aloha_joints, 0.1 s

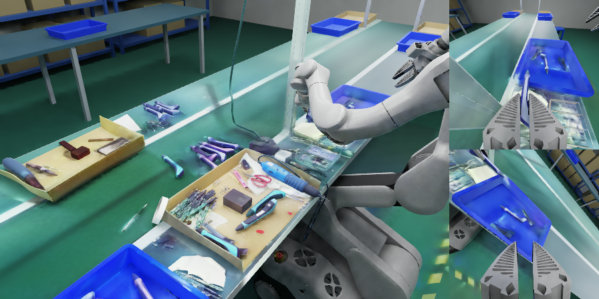R joints -141 -30 68 -154 -13 -54 73, 286 -522 195, 56 -14 -82, 49 -74 46, 40. L joints 39 21 53 -97 -17 56 -45, 526 -169 106, 13 -69 -71, -98 -19 0, 21. Camera -33 1182 792, 52 -67 -53, -79 -61 0
[0.680, 0.369, 0.917, -1.685, -0.296, 0.985, -0.786, 0.17, -2.467, -0.531, 1.195, -2.683, -0.232, -0.942, 1.266, 0.34]

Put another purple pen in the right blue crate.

[0.678, 0.254, 0.925, -1.636, -0.284, 1.044, -0.706, 0.00, -2.467, -0.531, 1.195, -2.683, -0.232, -0.942, 1.266, 0.35]
